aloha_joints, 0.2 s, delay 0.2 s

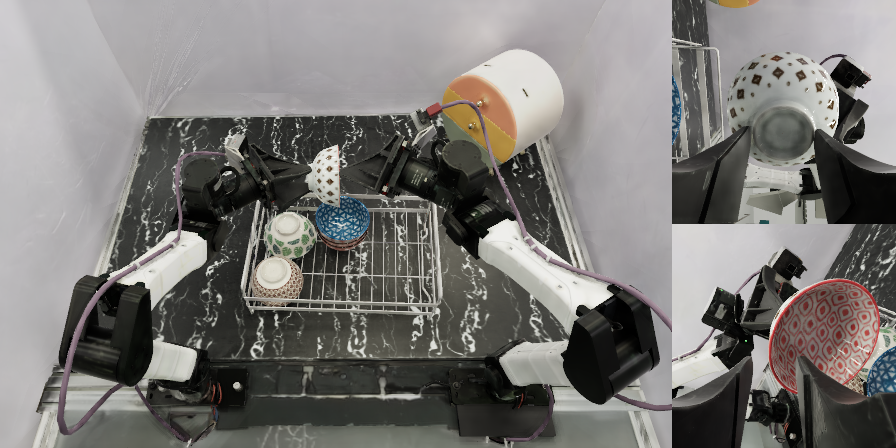R joints 29 74 55 18 -29 55, 302 -8 330, 52 85 -1, 49 -31 -82, 36. L joints -14 78 42 34 44 -90, 328 82 278, 54 -84 -2, 2 0 100, 50. Camera -194 8 960, 52 2 -85, 0 -100 -2
[-0.238, 1.365, 0.730, 0.600, 0.773, -1.573, 0.58, 0.512, 1.297, 0.963, 0.321, -0.508, 0.968, 0.42]

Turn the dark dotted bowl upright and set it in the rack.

[-0.238, 1.365, 0.730, 0.600, 0.773, -1.573, 0.42, 0.554, 1.336, 0.987, 0.358, -0.466, 0.979, 0.42]
